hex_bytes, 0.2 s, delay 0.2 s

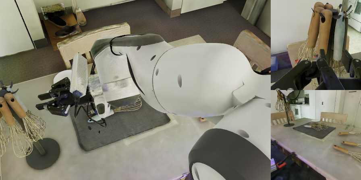R -289 593 439, -96 25 -10, -10 2 100, 34. Camera 958, 0 77 63, 100 0 0

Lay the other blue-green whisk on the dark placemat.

7E98C58339BD8797AC9E0
